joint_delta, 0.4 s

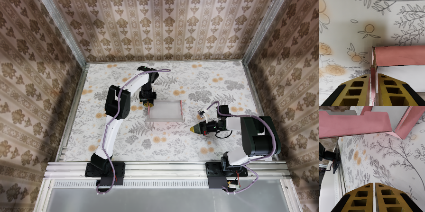R joints 2 86 24 -12 -63 -16, 204 -150 51, 8 89 -45, 49 -43 -76, 0. L joints -27 141 121 -81 8 -25, 373 94 24, -25 -2 -97, -2 -100 3, 5. Camera -169 0 946, 50 3 -86, 0 -100 -3

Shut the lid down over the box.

R519510483638449532500 L500500500500500500496
